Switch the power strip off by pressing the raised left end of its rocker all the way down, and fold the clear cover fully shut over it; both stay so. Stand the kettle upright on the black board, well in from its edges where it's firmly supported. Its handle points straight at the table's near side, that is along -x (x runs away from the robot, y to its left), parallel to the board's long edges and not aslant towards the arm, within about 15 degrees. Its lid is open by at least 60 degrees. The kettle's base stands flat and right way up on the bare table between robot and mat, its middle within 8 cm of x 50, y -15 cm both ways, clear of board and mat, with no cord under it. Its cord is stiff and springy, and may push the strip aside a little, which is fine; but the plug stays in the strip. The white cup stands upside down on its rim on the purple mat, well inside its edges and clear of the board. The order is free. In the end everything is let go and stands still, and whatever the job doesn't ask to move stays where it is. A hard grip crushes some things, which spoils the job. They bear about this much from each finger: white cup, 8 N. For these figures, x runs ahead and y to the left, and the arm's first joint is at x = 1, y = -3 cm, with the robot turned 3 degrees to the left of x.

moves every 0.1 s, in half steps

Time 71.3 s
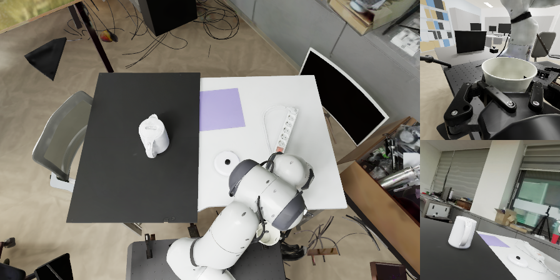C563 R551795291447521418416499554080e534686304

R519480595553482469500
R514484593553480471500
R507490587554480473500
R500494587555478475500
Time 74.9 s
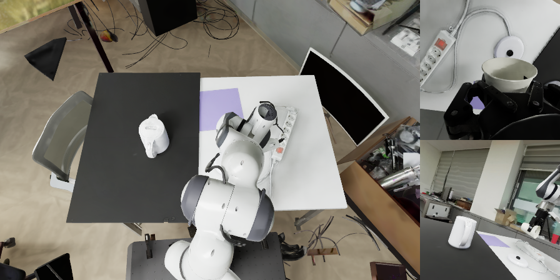C563 R534791396487598517407494463080e508666291

R472514589528466508500
R471516593529464506500
R471516588526466506500
R470518592528468508500
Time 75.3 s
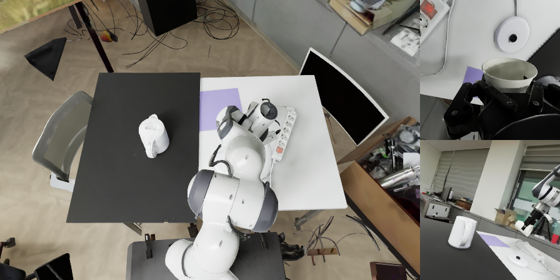C563 R529792407478594525414493450080e511669296

R468520594529468509500
R471518590529470509500
R471522593529472509500
R469526596531474510500
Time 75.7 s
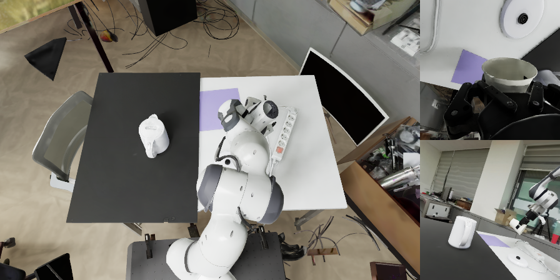C563 R523794419467589532421493439080e517674301

R470526595531476510500
R469530596532478511500
R469534599532480511500
R469536599532482511500
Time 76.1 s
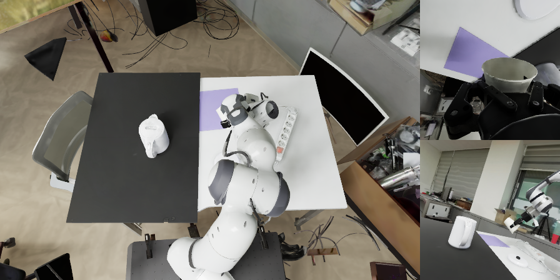C563 R517796431456581539427494431080e524682307

R467540601532486514500
R465542601531490516500
R465544604533492517500
R476538582525494511500
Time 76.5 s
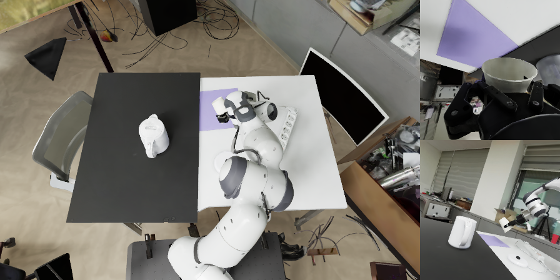C563 R511800443446570546431495428080e530694314

R476540582525496511500
R473540585527496512500
R464542593530496514500
R474538575525498511500
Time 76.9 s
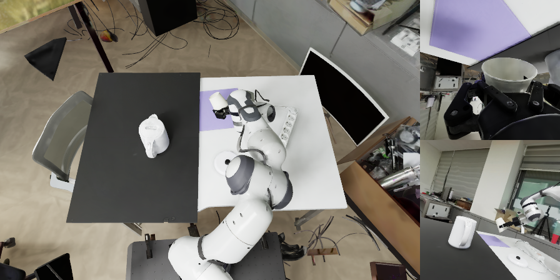C563 R506803453439560552432495426080e535706319

R474550575525498511500
R472556576525498511500
R471554572524498509500
R465566573522498511500
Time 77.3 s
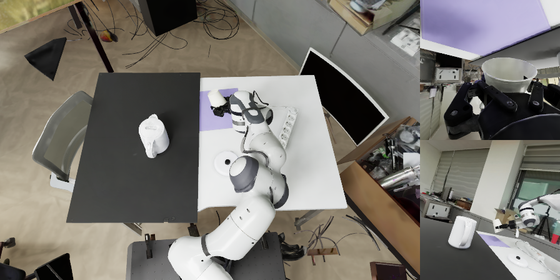C563 R504809462435550557432496427080e537719323

R459576570521498510500
R465562554518496507500
R466566550516496503500
R470566545516496503500
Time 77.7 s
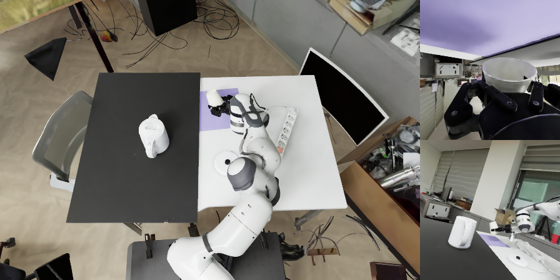C563 R500816469432542560432495427080e534733327

R475564536514496499500
R477564525511496496500
R484558513508496494500
R490548502506494492500
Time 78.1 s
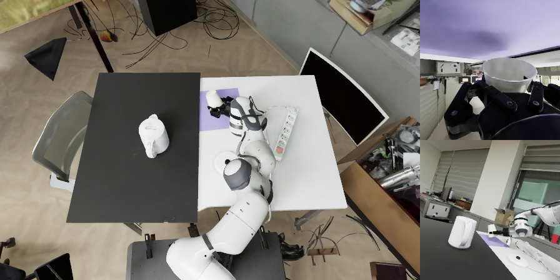C563 R500823472432538562431495428080e531742329

R497536495506494492500
R499530489505492491500
R493524489505492491500
R493524486505492491500
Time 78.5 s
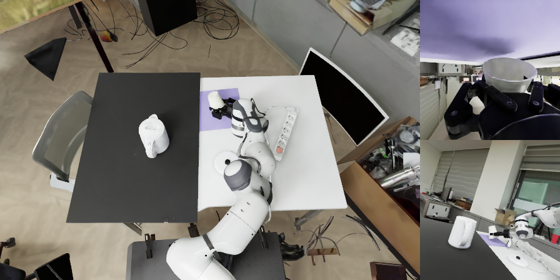C563 R502825472432538563431495428080e532744329

R492524485505492491500
R491526482505492491500e493494505
R490526481505490491500e493494505
R491528479503490490500
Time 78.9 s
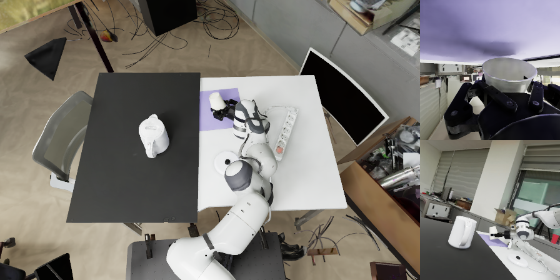C563 R504827470432536563431495428080e532745328

R494526479502492488500
R490522484502492488500
R487520484502492488500
R484520484502492488500
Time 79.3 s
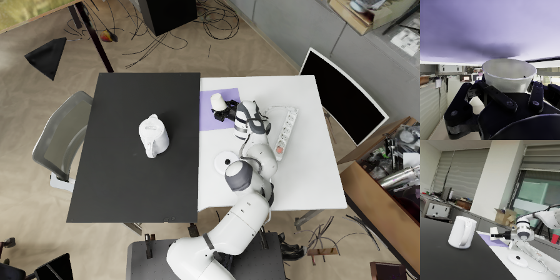C563 R505827470432536564431496428080e533745328

R483518486502492488500
R483518486502492488500
R483518486502492488500
R482518487501492490500
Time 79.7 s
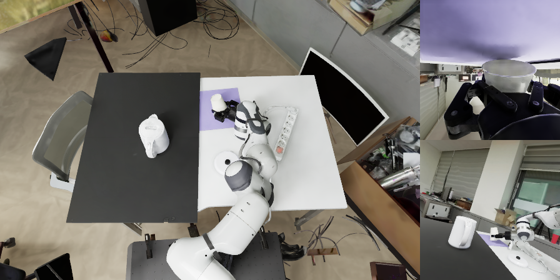C563 R505828469432536563432498427080e533745328

R483514489499494492500
R486510491498496493500
R492504494
hold
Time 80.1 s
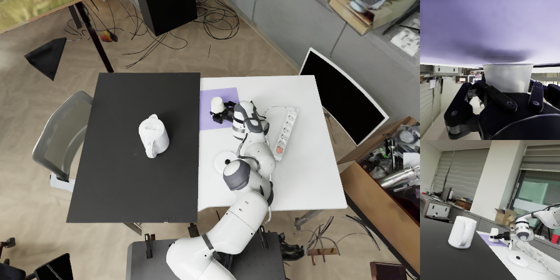C563 R502830468431539561434500425080e532744329

R503498500
R506496502
R505496504
R505498504
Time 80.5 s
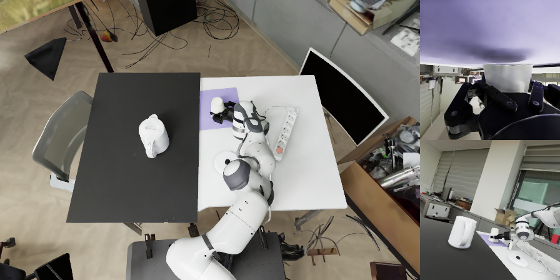C563 R503830468431540561434500425080e532743329

R503498503
hold
hold
hold
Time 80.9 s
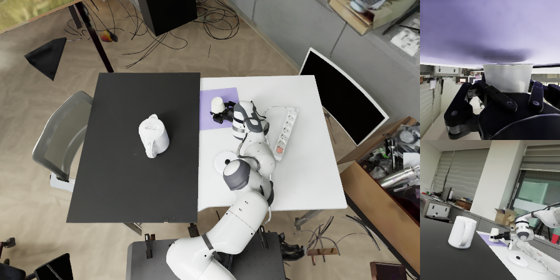C563 R503830468432540561433500425080e532743329

hold
R499496502500500503509
R499498502500500503509
R499500502500500503507
hold
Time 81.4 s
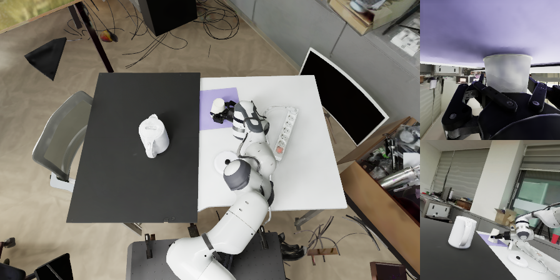C563 R503829468432539561433500426089e532743328

hold
hold
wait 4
R517496486
R533490473
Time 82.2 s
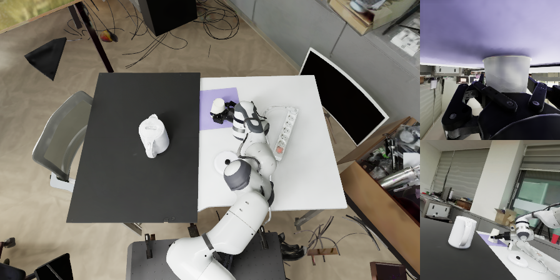C563 R504830468432539562433499426089e533743328

R551482454
R563472438
R549470442
R544454435498494493479
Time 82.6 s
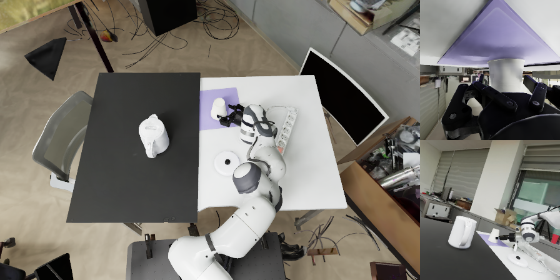C563 R513828462432538563431498427087e540739324

R538442433496492489479
R517406436488488480483
R500378438480486470493
R486356439471486463500
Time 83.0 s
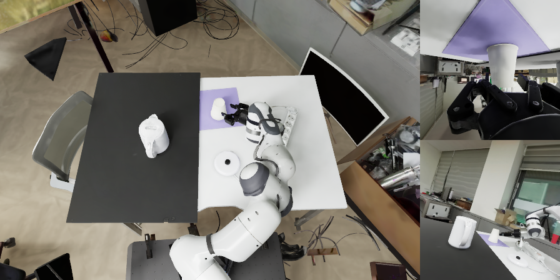C563 R517815457432542560433499425068e543726319

R480348436465486455500
R483348436462488449500
R487352434460488448500
R491352433462488449500
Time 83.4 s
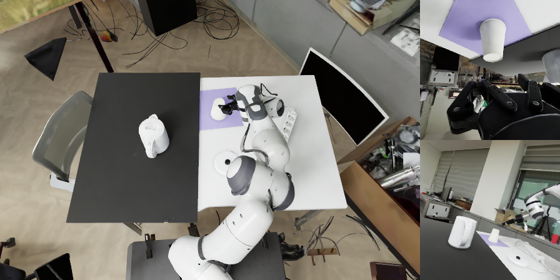C563 R512792453438562548439500421068e534701317

R497352435463490451500
R505396447473494464500
R509442461482498475500
R513484469489500485500
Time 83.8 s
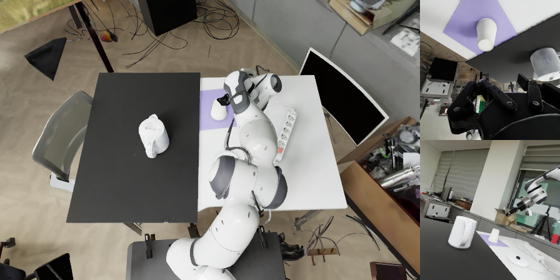C563 R511775448447576538441500419068e523687313

R514510478492500491500
R511514483494500492500
R507506488496498492500
R502498494498498493500
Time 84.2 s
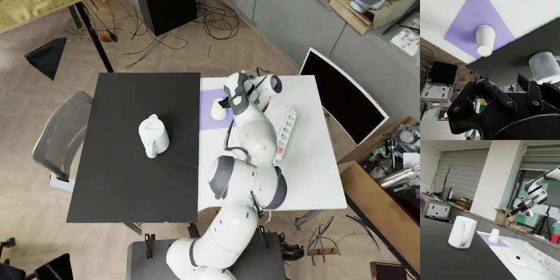C563 R512778446449578536441499419068e523686312

R500492497
R500490497
R500492497
R501496498
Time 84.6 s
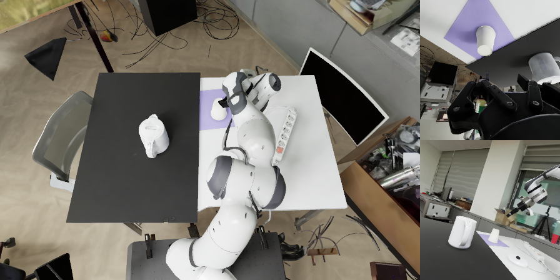C563 R512776446450579536442500419068e522686312

hold
hold
hold
hold
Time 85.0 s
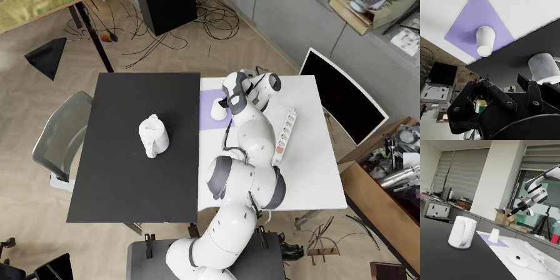C563 R512777445450579536442500419068e522685312

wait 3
R492502501e502502501
R472508500497494500500e500506506
R440516494493486499500e497510513
R401524490488478498500e493518520
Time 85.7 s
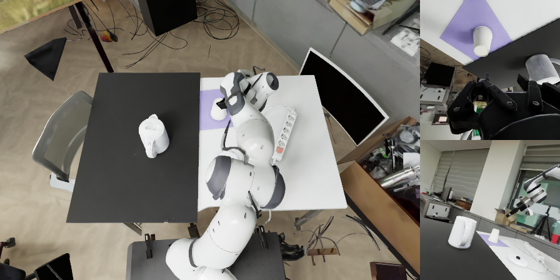C563 R508778444450581531445498417068e521685312

R365534486486470498500e492526528
R342542479483464496500e490536536
R327546472481460495500e490544543
R323544468479458490500e488550548
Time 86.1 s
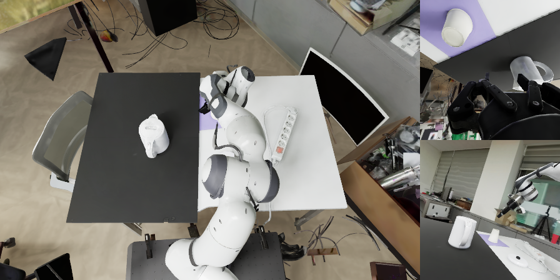C563 R484784437450586512462491408068e518688316

R324540464481458489500e486556551
R329534464483458486500e485562552
R339528464486458483500e482566553
R352522467488462480500e479568553
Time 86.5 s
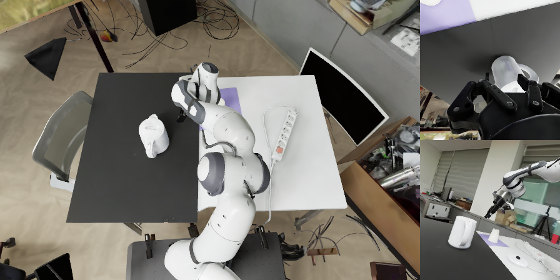C563 R458790427461592492484485403068e514693321

R366514476492466478500e477570552
R381506486498472477500e474570549
R396500496502478479500e474570546
R410494508507484480500e474568543
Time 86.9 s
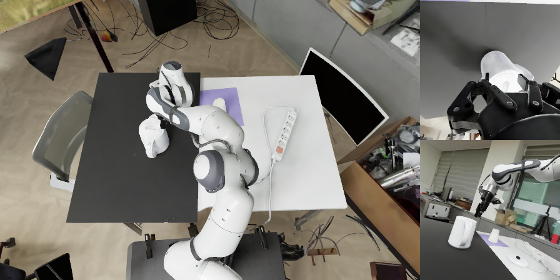C563 R440792420480597486498485401068e510699327

R422488518510488479500e474566541
R434484526513494482500e473564535
R442480532513498485500e474560533
R452480535515502489500e477556528
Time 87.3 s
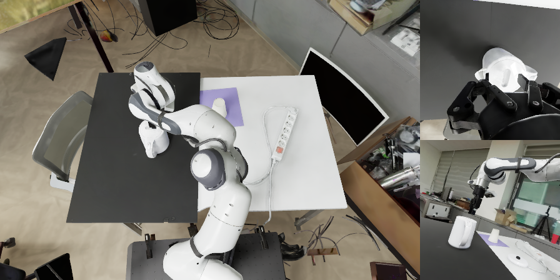C563 R431790421496600493503493400068e505705331

R461480537512506492500e479552524
R469482537511508496500e483546520
R477486533507508501500e486540517
R482490527505508504500e491532514
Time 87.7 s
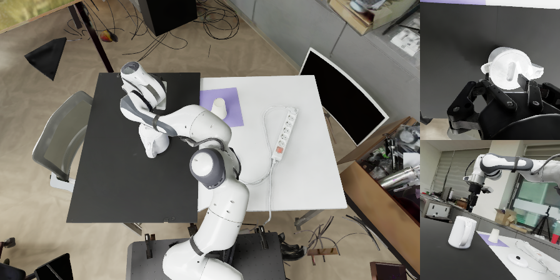C563 R427787424503600500502500400068e503709333

R489494522500506506500e494526510
R493496518499504507500
R493496515498504509500
R494496513498504509500
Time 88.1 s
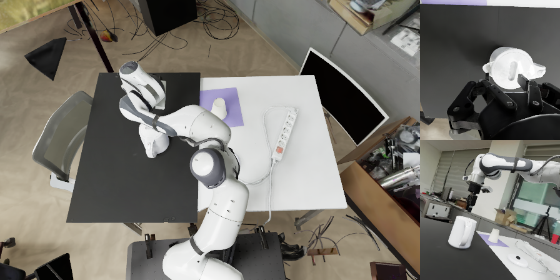C563 R427787425503600501501501400068e503710333

R493496512496504507500
R495498512498502506500
R495500509
R496502505
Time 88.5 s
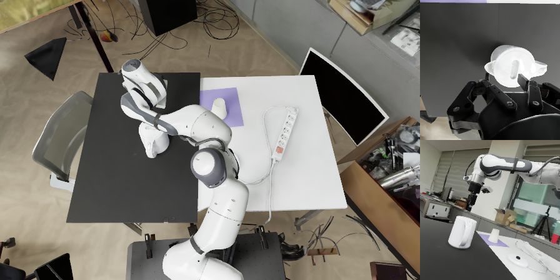C563 R427787426500600500499500400068e502712334

hold
hold
hold
R503496500
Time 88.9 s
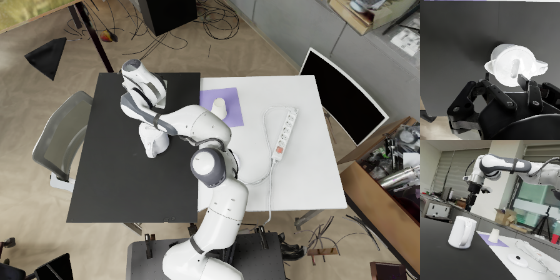C563 R426787426500600499499499400068e502712334

R503496500
R503498500
hold
hold
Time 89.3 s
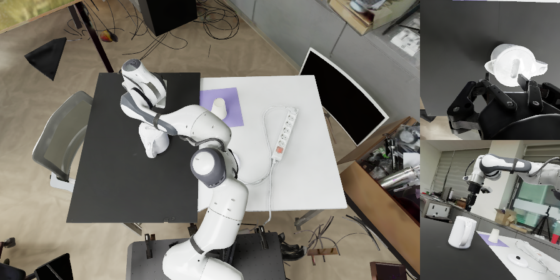C563 R426787426500600500500500400068e502712334

hold
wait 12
R505518497500504500500
R508532496500508500500
R508534496500508500500
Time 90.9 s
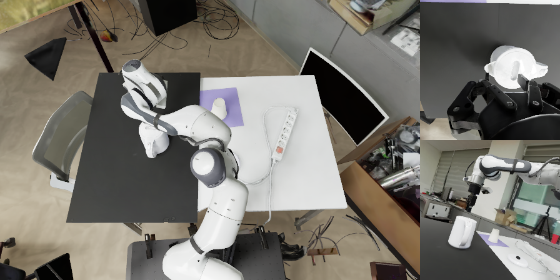C563 R427788426501600499499499400068e502712334

R504536498502510501500
R500532500503510503500
R496530502503510505500
R492530504505508507500
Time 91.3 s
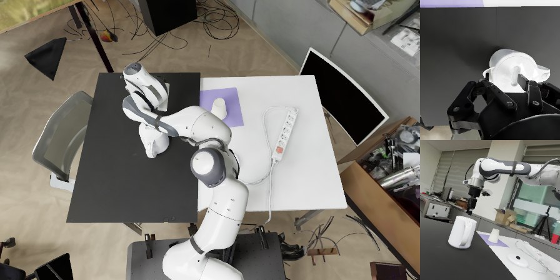C563 R430792425504600498496499400068e503713334

R489524504504506508500
R487526502504506508500
R485526503504506508500
R483530504504506508500
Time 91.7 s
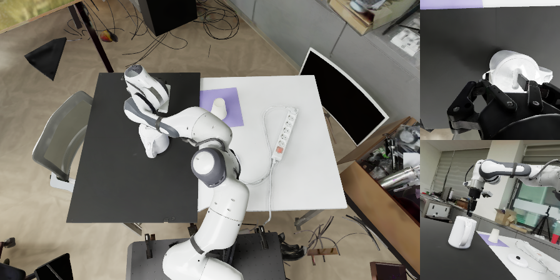C563 R430794425505600499495499400068e503713334

R481526505502504510500
R481520505502504510500
R481516505502504510500
R481512505502504510500
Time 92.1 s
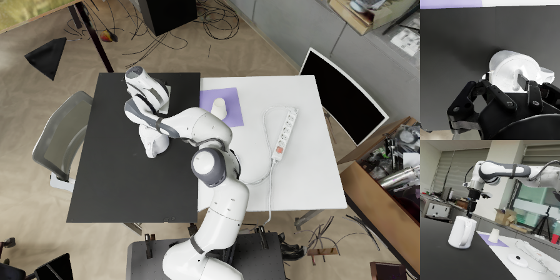C563 R431796425505600499495499400068e504714334

R481512507502504510500
R481512507502504510500
R483510504504504508500
R489508501502502507500
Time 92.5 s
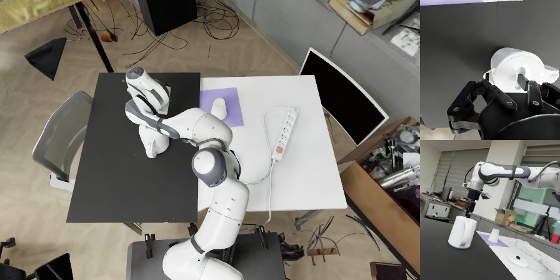C563 R429797426502600500494500400068e504715335

R493502499
R497498497
R498494499
R498496499
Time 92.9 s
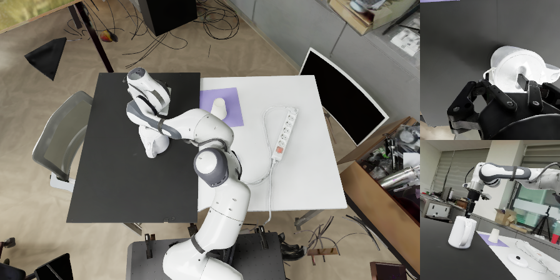C563 R428797426500600500493500400068e505716335

hold
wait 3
R503506500
R502512501
R502512501
